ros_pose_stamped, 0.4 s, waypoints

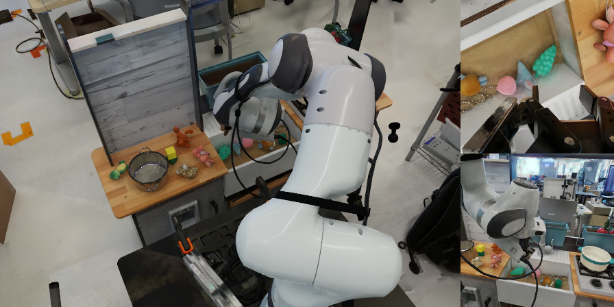R 632 -163 63, 30 17 -94, 33 91 27, 54. Camera -193 242 1140, 55 -26 -79, -43 -90 0
pose: {position: {x: 0.6316, y: -0.1633, z: 0.0633}, orientation: {x: 0.185, y: 0.967, z: 0.112, w: 0.132}}
gripper: {position: 0.0535}

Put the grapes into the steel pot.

pose: {position: {x: 0.6465, y: -0.1644, z: 0.0372}, orientation: {x: 0.227, y: 0.954, z: 0.133, w: 0.144}}
gripper: {position: 0.0532}
